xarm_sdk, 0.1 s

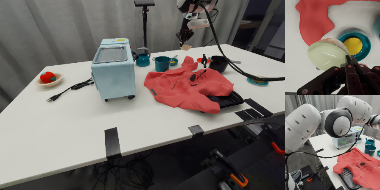R 822 -191 159, 25 -3 -97, 6 100 -1, 4. Camera 138 385 399, 73 -28 -62, -39 -92 -4
arm.set_servo_cartesian([821.6, -191.0, 158.9, -179.3, 14.3, 176.5])
arm.set_gripper_position(36)

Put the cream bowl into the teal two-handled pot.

arm.set_servo_cartesian([823.1, -50.3, 163.2, -195.4, 8.0, 174.0])
arm.set_gripper_position(0)
